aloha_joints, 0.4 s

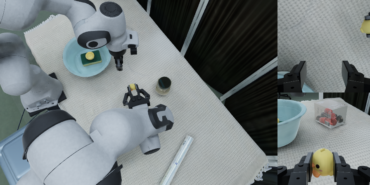R joints 13 11 -2 -155 110 115 149, 384 7 118, 23 91 -34, 97 -24 0, 24. L joints -9 -16 -8 -152 -10 135 -29, 380 122 192, -4 -9 -100, -41 -91 10, 46. Camera 255 -270 1039, 15 25 -96, 87 -49 1
[-0.154, -0.280, -0.135, -2.655, -0.182, 2.353, -0.515, 0.54, 0.231, 0.190, -0.040, -2.699, 1.914, 2.012, 2.609, 0.28]

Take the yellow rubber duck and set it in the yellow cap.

[-0.175, -0.205, -0.210, -2.571, -0.165, 2.360, -0.687, 0.54, 0.234, 0.160, -0.037, -2.711, 1.927, 2.023, 2.625, 0.00]
